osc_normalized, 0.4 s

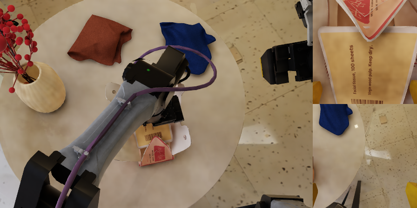R 273 -277 312, 47 -1 -88, 0 -100 1, 93. L 279 1 96, 7 3 -100, 4 -100 -3, 92. Camera 50 28 818, 34 -7 -94, -19 -98 0

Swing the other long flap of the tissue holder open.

[0.000, 0.000, 0.000, 0.000, 0.000, 0.000, -1.00, -0.005, 0.024, -0.029, -0.005, 0.077, 0.003, -1.00]
